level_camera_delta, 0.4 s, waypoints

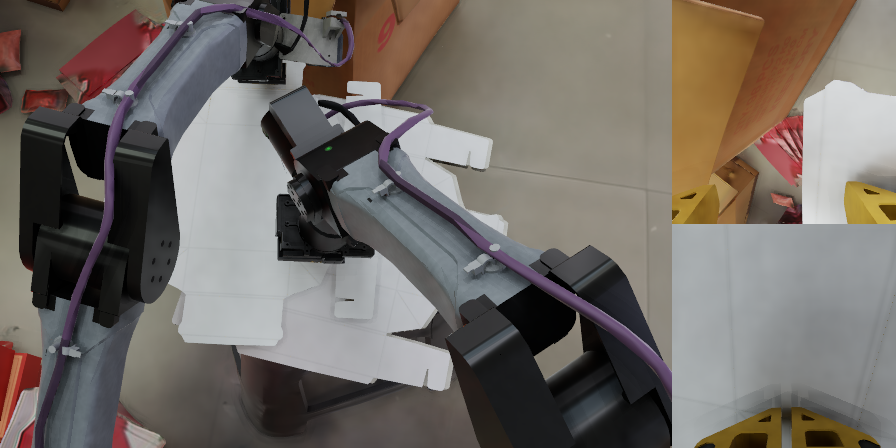R -29 684 220, -19 98 3, 98 19 2, 0. L -90 675 498, 2 86 51, -4 51 -86, 52. Camera 700, 0 94 34, 100 0 0

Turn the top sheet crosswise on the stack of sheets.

R498508493496500501500 L500507502502500499500
